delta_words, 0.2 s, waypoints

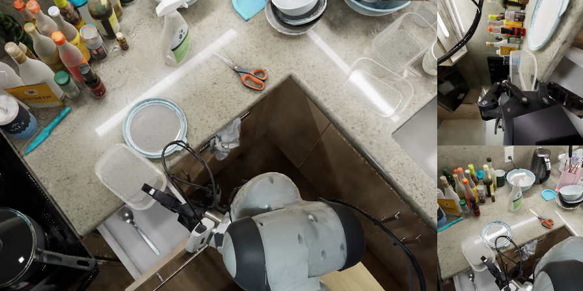R -189 1180 214, -86 5 51, 8 100 3, 59. Camera 1258, 0 96 28, 100 0 0

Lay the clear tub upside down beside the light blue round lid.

R left 17 down 3 near 2 tipnear 1 tipleft 4 close 40
